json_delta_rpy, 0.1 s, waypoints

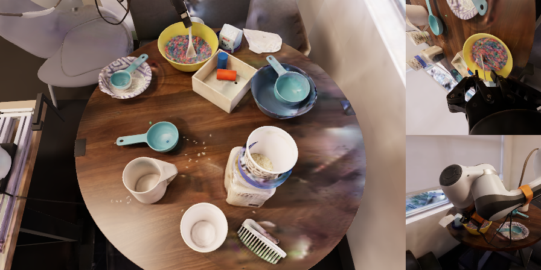R 670 291 109, 39 -53 -76, 0 82 -57, 41. Camera 669 -330 619, 4 45 -89, 100 -6 1

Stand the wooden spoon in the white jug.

{"arm": {"position": {"x": 7.2, "y": 3.1, "z": 2.2}, "rotation": {"roll": 0.5, "pitch": -1.5, "yaw": 0.9}, "grip": 0.46}}
